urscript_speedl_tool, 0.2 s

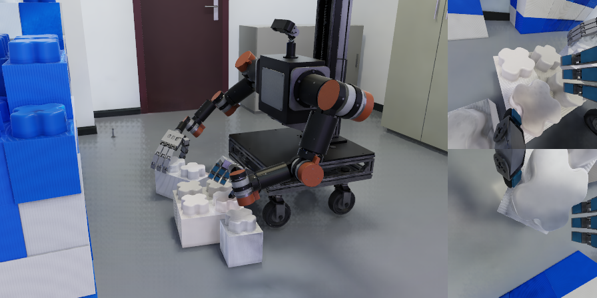R -295 858 2130, -19 95 24, 74 -2 68, 129, tips -101 -38 148, -156 -190 134, -127 -208 132, -98 -227 129. L 8 797 1635, -47 87 -15, -50 -12 86, 116, tips -103 43 145, -141 181 139, -111 195 139, -79 207 138. Camera 1041, 0 34 94, 100 0 0

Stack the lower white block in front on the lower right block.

speedl(in_tool([0.002, 0.000, 0.000, 0.00, 0.00, 0.00]), a=5) # right
rq_move(19) # right
set_thumb([0.000, 0.000, 0.000]) # right
set_index([0.000, 0.000, 0.000]) # right
set_middle([0.000, 0.000, 0.000]) # right
set_ring([0.000, 0.000, 0.000]) # right
speedl(in_tool([0.000, 0.000, 0.000, 0.00, 0.00, 0.00]), a=5) # left
rq_move(51) # left
set_thumb([0.000, 0.000, 0.000]) # left
set_index([0.000, 0.000, 0.000]) # left
set_middle([0.000, 0.000, 0.000]) # left
set_ring([0.000, 0.000, 0.000]) # left
